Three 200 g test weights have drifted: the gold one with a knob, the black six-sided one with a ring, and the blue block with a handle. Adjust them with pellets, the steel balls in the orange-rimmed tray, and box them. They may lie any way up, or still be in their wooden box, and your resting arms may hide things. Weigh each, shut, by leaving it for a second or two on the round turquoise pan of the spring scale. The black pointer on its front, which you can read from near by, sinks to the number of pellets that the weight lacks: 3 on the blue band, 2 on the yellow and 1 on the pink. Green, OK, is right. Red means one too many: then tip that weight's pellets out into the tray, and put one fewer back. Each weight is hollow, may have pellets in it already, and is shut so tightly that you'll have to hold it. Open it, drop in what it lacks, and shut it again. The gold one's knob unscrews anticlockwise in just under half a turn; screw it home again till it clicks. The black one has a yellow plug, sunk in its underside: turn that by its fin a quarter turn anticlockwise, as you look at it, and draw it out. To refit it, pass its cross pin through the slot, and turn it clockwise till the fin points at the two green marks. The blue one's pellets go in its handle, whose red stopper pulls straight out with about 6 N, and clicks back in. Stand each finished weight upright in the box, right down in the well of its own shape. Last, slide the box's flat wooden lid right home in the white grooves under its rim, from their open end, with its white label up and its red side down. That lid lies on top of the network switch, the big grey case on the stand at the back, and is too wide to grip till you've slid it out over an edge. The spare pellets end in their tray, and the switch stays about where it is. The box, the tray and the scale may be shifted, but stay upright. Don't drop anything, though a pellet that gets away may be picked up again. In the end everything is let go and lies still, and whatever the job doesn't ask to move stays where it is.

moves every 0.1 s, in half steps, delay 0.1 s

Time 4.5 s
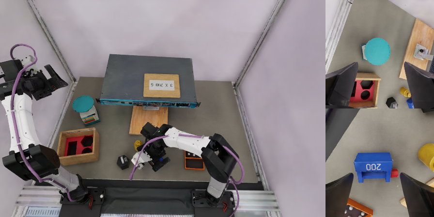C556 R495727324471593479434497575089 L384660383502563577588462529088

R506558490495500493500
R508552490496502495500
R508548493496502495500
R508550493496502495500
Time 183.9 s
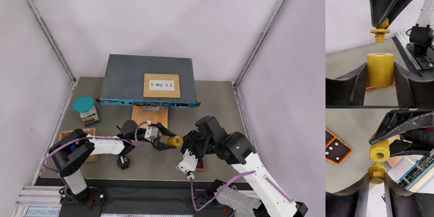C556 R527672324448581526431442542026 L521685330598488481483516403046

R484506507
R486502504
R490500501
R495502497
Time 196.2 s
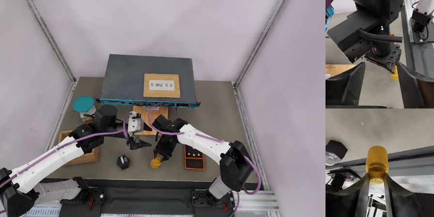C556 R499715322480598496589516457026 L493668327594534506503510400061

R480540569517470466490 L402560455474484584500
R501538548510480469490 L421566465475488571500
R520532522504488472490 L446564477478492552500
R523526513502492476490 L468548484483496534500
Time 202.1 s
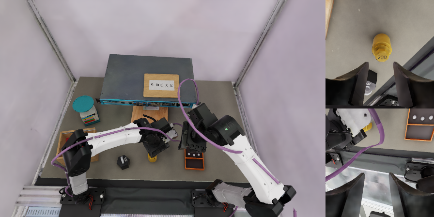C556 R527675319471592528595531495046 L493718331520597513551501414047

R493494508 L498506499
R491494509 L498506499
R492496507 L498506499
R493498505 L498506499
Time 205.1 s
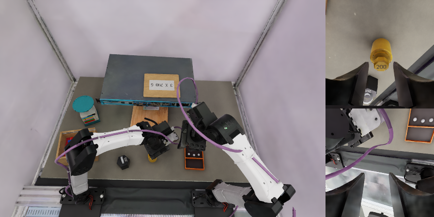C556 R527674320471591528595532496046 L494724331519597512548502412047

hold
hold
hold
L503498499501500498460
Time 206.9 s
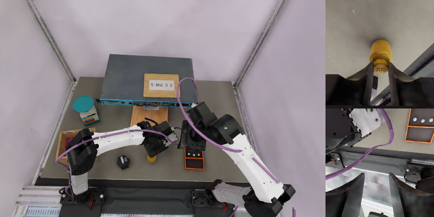C556 R527674320471591528595532496046 L493722331519597512548502412027

L393344569552442456490
L385364571551438462490
L384386568545438468490
L374410554530436475490
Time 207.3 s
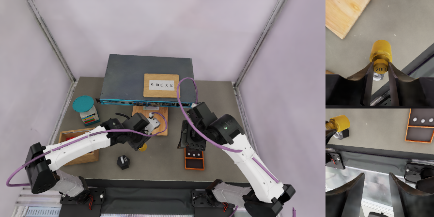C556 R527674320471591528595532496046 L477700336532587537568507427027

L362424542520434481490
L350442520508434486490
L339460498496436491490
L334478481487440495490
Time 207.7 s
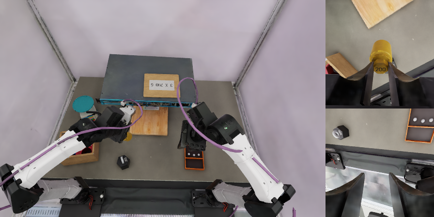C556 R527674320470591528595532496046 L457689341526580554587504451027

L333488471481442497490
L339498468476444498490
L344502464471446498490
L356522471461450501490
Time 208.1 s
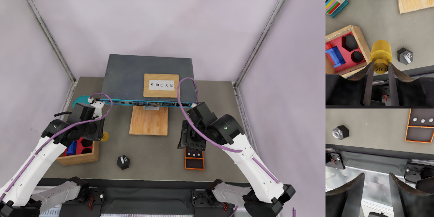C556 R527674320470591528595532496046 L429687339508584553599501484027

L367536479453454502490
L398546489454464500490
L421550498458474497490
L456526501476488498490
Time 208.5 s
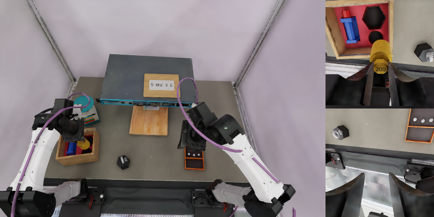C556 R527674320470591528595532496046 L408696335494595530599502514027

L481506501490496497490
L495490502
L497484501
L497484501
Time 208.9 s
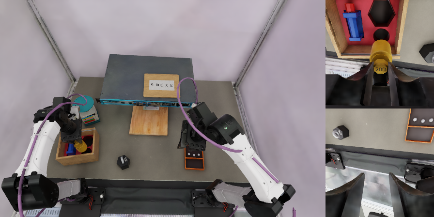C556 R527674320470591528595532496046 L405699335494597522598502517027

L496484500
L497484501
L496486503
L499490502
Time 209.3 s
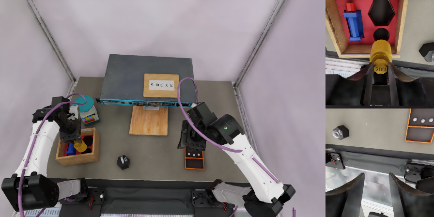C556 R527674320470591528595532496046 L405698335495597522599502517027

L500496500
hold
hold
hold
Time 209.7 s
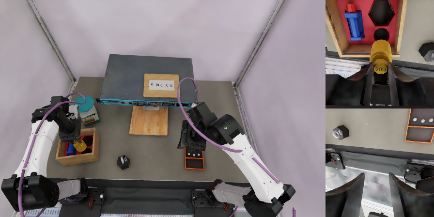C556 R527674320470591528595532496046 L405698335495597522599501517027

hold
hold
hold
hold
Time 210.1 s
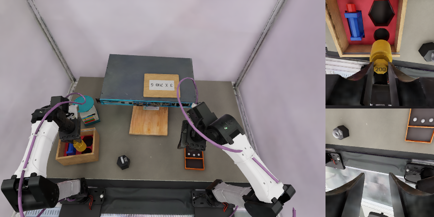C556 R527674320470591528595532496046 L405697335495597523599501517027

hold
L502522501501500503490
L502542501
L502560501
L500570500
L500564504
L500546509
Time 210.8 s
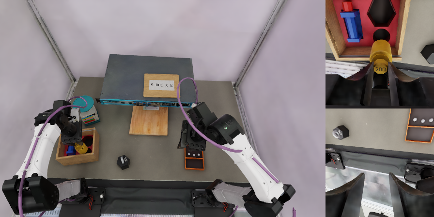C556 R527674320470591528595532496046 L405704334495597522599501517027

L499538511
L500536509
L500538504
L500540500
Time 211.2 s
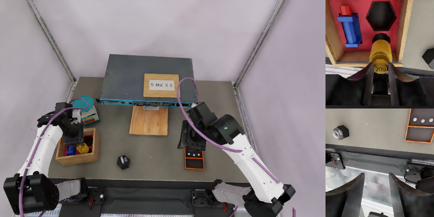C556 R527674320470591528595532496046 L405708335495597524599501517027

L500538500
L500538500
L500536500
L501530498
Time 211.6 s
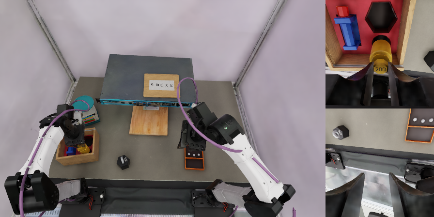C556 R527674320470591528595532496046 L405711335495597524599501517027

L501524498
L501520498
L501520498
L500520496
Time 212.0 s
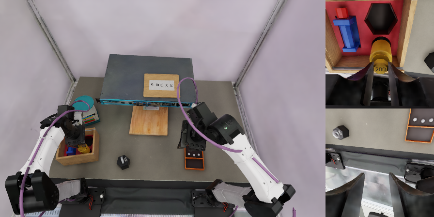C556 R527674320470591528595532496046 L405712336495597524599501517027

L501520494
L501516494
L499510497
hold
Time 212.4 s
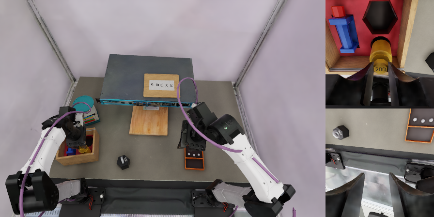C556 R527674320470591528595532496046 L405714335495597523599501516027

hold
hold
hold
hold
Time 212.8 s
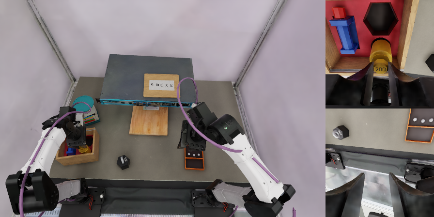C556 R527674320470591528595532496046 L405714335494597524599502517027

hold
L500504500496500500490
L500508500494502499490
L500510500491500500490
L499512502491500500490
L498512503491500500490
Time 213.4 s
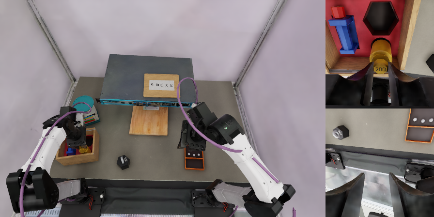C556 R527674320470591528595532496046 L405715335494597522599502517027

L498510503492500498490
L501512503
L500514500498502499490
L500512500
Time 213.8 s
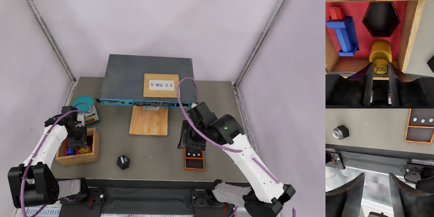C556 R527674320470591528595532496046 L405717336494598519599503517027

L501516498
L501516498503502499490
L501514498
L501514498504502500490
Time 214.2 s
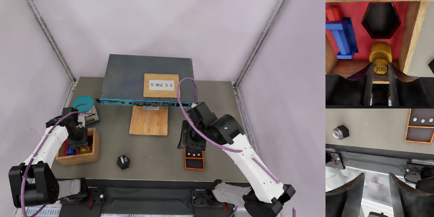C556 R527674320470591528595532496046 L405720336494598520599503517027

L501512498
L501512498
L501512498504502500490
L502514497504502500490
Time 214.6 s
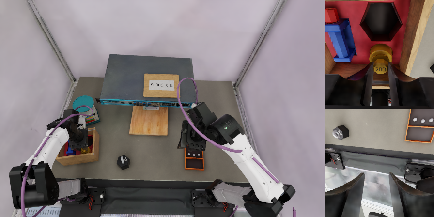C556 R527674320470591528595532496046 L405722335494598521599503517027

L502512497
L501506498
L501504498
L501504498
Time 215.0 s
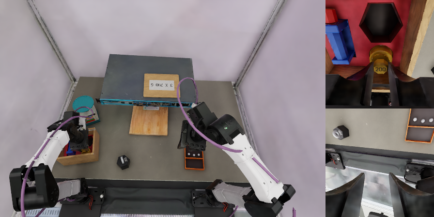C556 R527674320470591528595532496046 L405724335494597523599502517027

L501504498
L501504498
L501504498
L501504498
L501502498
hold
hold
L499502497
L499502497
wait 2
L499502497500500500514
L501502498500500500509
L501502498499500502509
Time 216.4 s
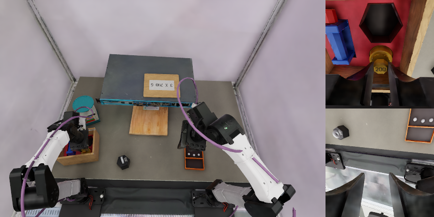C556 R527674320470591528595532496046 L405724335494597523599502517031

hold
L500494504
L500494504
L498466503
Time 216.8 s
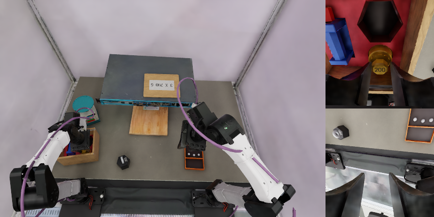C556 R527674320470591528595532496046 L405725335494597523599503516036

L498436503
L500408504
L500392504
L509392484507520504500
L519396465510540510500
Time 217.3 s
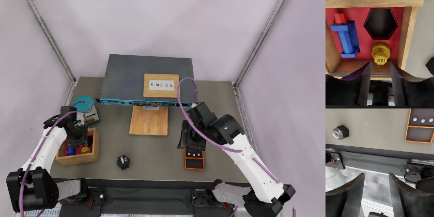C556 R527674320470591528595532496046 L405713338493596526599503516036

L534414448510564519500
L540426444511576526500
L543456446503582531500
L543480451498582537500
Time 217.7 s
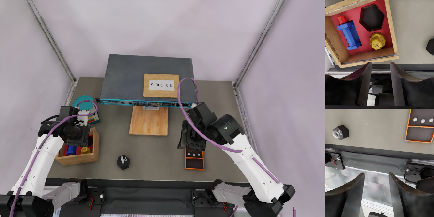C556 R527674320470591528595532496046 L411701332495593536599510487036

L544498458493580542500
L544512462491578545500
L540520465491576550500
L537522466490574551500
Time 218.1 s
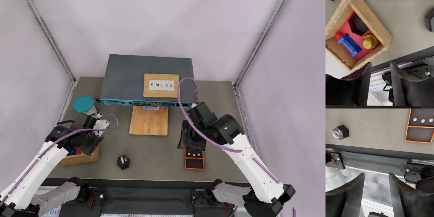C556 R527674320470591528595532496046 L422699328496592539580526446036

L536520472492574552500
L536518476492572551500
L534520480495572550500
L534522480494574552500
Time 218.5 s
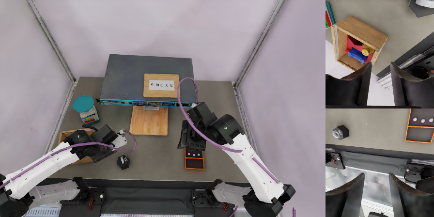C556 R527674320470591528595532496046 L432702324493592538544537418036

L533524482494576552500
L533524482494576552500
L533522482497578551500
L537518482497580551500
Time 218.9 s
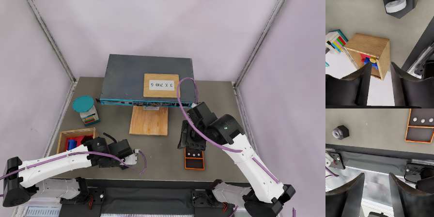C556 R527674320470591528595532496046 L442705320489591539500540408036

L542516482498580549500
L545516484498582549500
L544520490497582546500
L546522496495582545500
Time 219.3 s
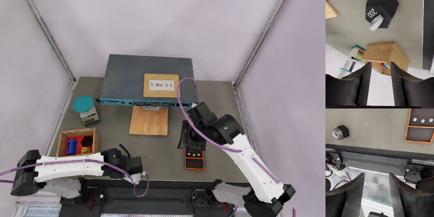C556 R527674320470591528595532496046 L450709316486590542455532417036

L537530502496576544500
L529540509496572544500
L517544511497564542500
L507546516498558540500
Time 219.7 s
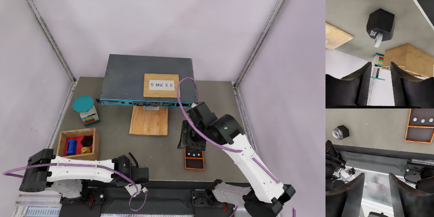C556 R527674320470591528595532496046 L457714315486589544424519438036

L505544516498552536500
L503542515498546533500
L500528512500534525500
L498514508501522519500
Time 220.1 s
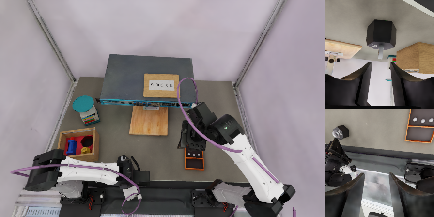C556 R527674320470591528595532496046 L459721316484587546410506457036

L494504506502512513500
L491502504501506510500
L486502504501504510500
L486502504501504510500
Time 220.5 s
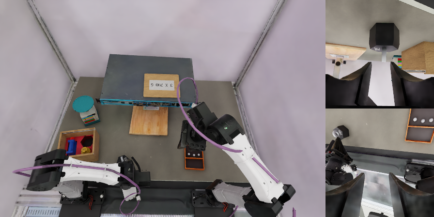C556 R527674320470591528595532496046 L460722317485587547407504463036

L485502503501502510500
L487502502501502510500
L488500500501500507500
L491498500
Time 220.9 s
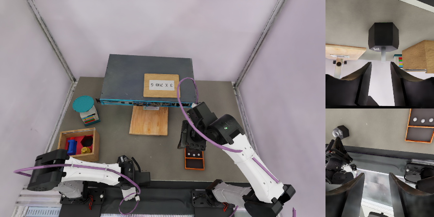C556 R527674320470591528595532496046 L459722317484586548407502464036

L491498500
L494498499
hold
hold
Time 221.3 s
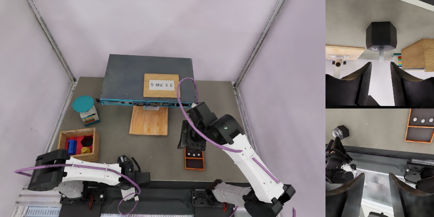C556 R527674320470591528595532496046 L458722317482586548407500465036

hold
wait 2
L498510508
L495518518499498497500
L495518518
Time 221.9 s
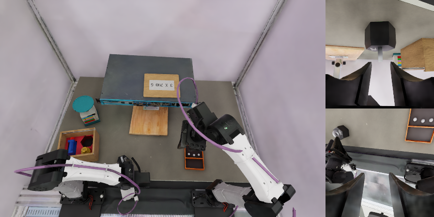C556 R527674320470591528595532496046 L458723317481586548406498465036

L502518522501498494500
L508516523502500492500
L510516524502500492500
L510512519502500492500
